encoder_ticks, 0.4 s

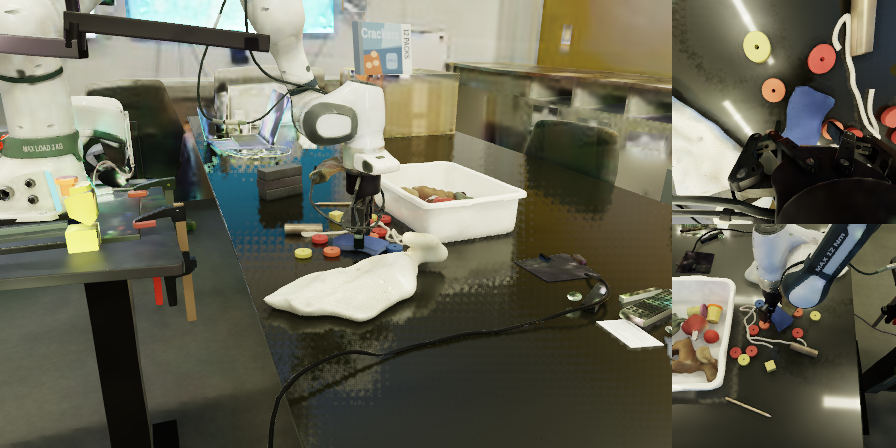R joints -4 52 -1 -106 1 157 24, 609 -57 16, 0 0 -100, 50 86 0, 82. Camera 195 -1127 463, 30 90 -33, 95 -31 0
2001,2634,2035,846,2058,3838,2324,82

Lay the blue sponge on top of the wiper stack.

2002,2631,2035,843,2059,3839,2324,39
